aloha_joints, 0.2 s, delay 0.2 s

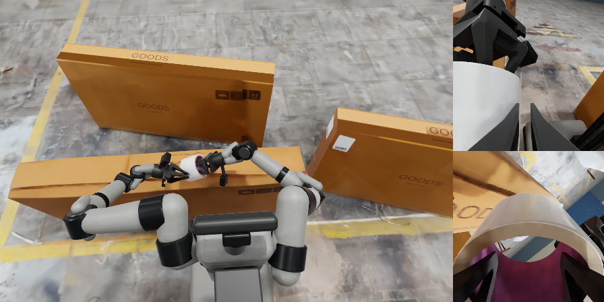R joints -25 28 -44 -110 -111 -53 8, 379 117 890, 1 86 -51, -68 37 63, 57. L joints -36 78 -63 -99 56 -30 -73, 329 162 913, -13 -97 -23, -99 10 14, 10. Camera -169 24 1924, 51 -3 -86, -6 -100 -1
[-0.626, 1.354, -1.107, -1.734, 0.980, -0.528, -1.275, 0.11, -0.434, 0.483, -0.764, -1.926, -1.936, -0.920, 0.145, 0.64]

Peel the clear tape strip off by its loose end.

[-0.625, 1.353, -1.109, -1.735, 0.980, -0.528, -1.275, 0.00, -0.435, 0.480, -0.764, -1.924, -1.938, -0.920, 0.148, 1.00]
